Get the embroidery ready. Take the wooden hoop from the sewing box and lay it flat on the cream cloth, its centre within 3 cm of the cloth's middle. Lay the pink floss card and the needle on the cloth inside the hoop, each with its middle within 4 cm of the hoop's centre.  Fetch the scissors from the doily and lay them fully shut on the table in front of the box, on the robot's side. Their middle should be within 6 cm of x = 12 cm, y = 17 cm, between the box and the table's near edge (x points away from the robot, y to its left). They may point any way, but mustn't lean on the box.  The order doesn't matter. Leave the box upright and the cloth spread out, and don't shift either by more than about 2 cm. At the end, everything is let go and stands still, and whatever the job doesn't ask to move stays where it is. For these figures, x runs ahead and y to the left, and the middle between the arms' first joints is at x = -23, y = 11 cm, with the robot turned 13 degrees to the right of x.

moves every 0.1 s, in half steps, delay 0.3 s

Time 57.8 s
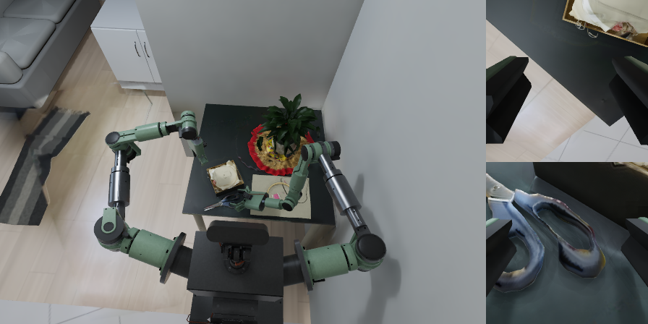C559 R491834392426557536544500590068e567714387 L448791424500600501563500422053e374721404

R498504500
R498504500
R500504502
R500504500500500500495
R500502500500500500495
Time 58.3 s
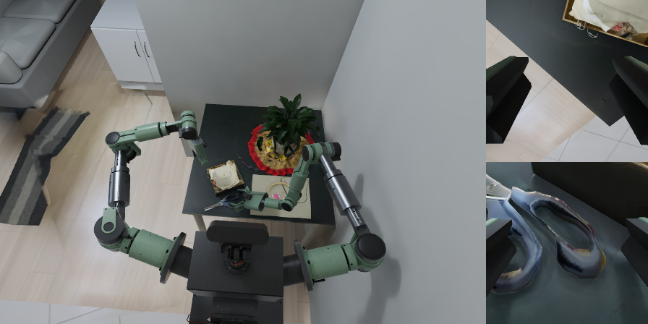C559 R490835393426557536544500590068e568715388 L448791424500600501563500422053e374721404

R500500500500500500495
R500500500500500500495
R500500500500500500495
R500500500500500500495
R500500500500500500495
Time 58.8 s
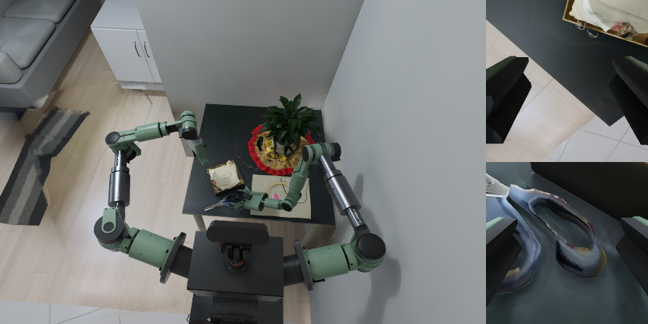C559 R490836393426557536544500590063e567716388 L448791424500600501563500422053e374721404

R500500500500500500495
R500500500500500500495
R500500500500502500495
R500500500500500500495
R500500500500500500495
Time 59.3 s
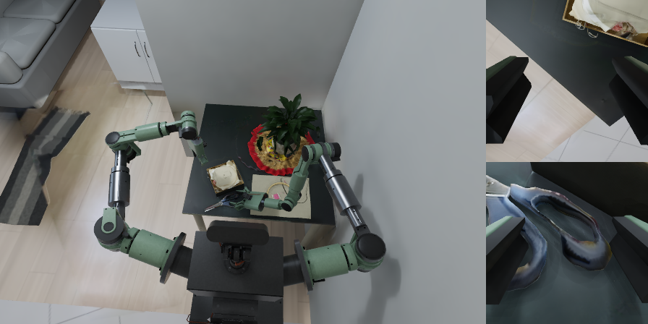C559 R490836393426557536544500590054e567716388 L448791424500600501563500422053e374721404

R500500500500500500495
R500500500500500500495
R500500500500500500495
R500500500500500500495
R500500500500500500495
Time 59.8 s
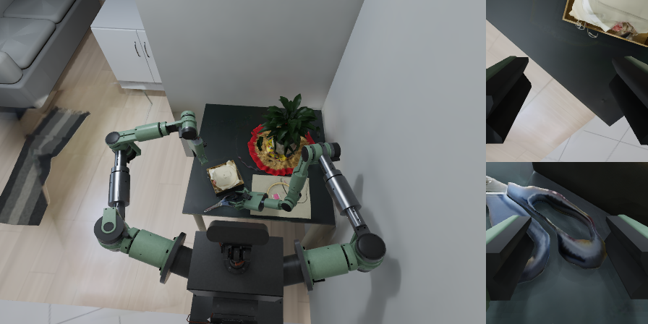C559 R490836393426557536544500590047e567716388 L448791424500600501563500422053e374721404

R500500500500500500495
R500500500500500500495
R500500500500500500508
hold
hold
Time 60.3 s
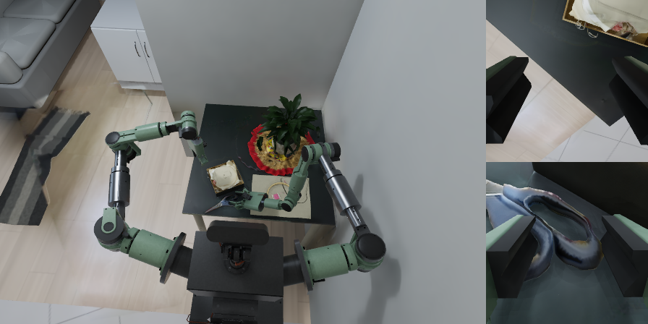C559 R490836393426557536544500590043e567716388 L448791424500600501563500422053e374721404

hold
R500500500500500500514
R500500500500500500510
R500500500500500500507
hold
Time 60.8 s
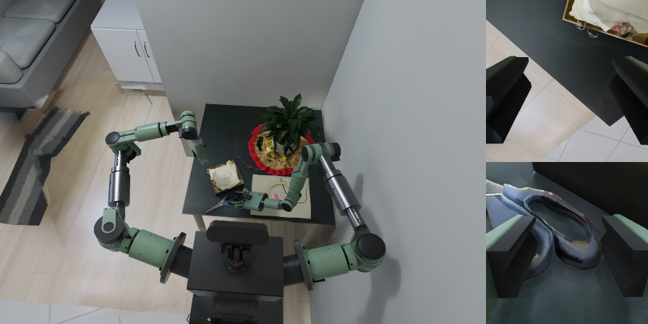C559 R490836393426557536544500590044e567716388 L448791424500600501563500422053e374721404

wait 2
R505488497
R510478494
R511476496
R511478496
R507476497500500500517
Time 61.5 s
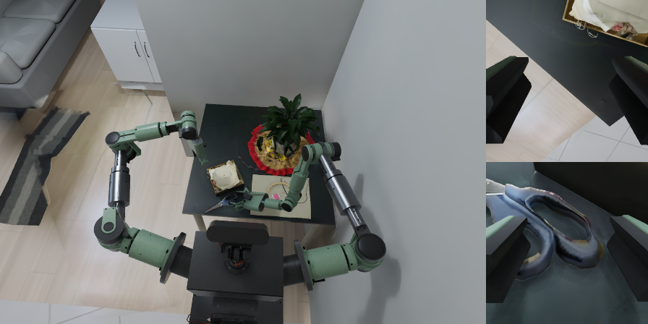C559 R491835392427557536544500590053e568715388 L448791424500600501563500422053e374721404

R504474499500500500517
R504472499500500500513
R504472499
R504470499
R506472499
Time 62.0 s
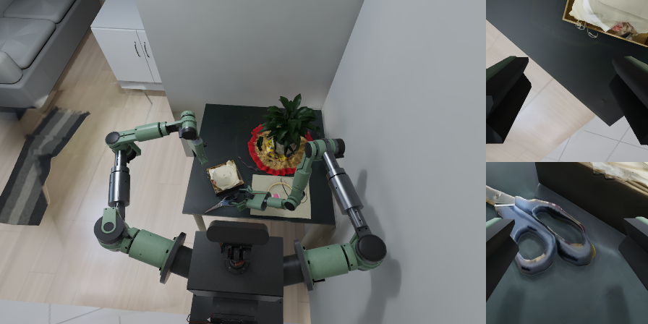C559 R493829391427558536544500590067e569708388 L448791424500600501563500422053e374721404

R506472499
R502484499
R500496500
hold
hold
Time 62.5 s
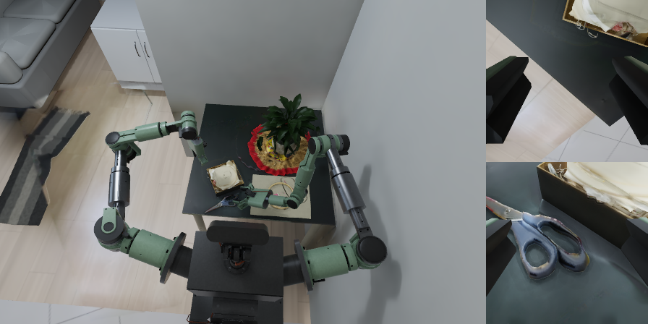C559 R494821391427557536544500590068e571702387 L448791424500600501563500422053e374721404

hold
hold
hold
hold
hold
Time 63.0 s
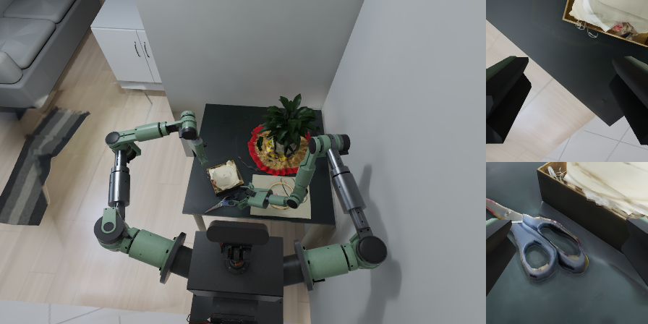C559 R494821391427557536544500590068e571701387 L448791424500600501563500422053e374721404

hold
hold
hold
hold
hold
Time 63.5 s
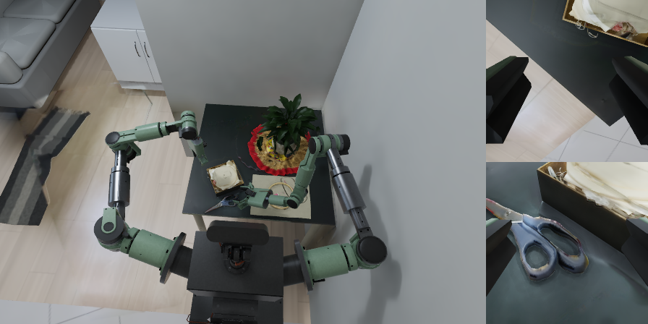C559 R494821391427557536544500590068e571701387 L448791424500600501563500422053e374721404

done
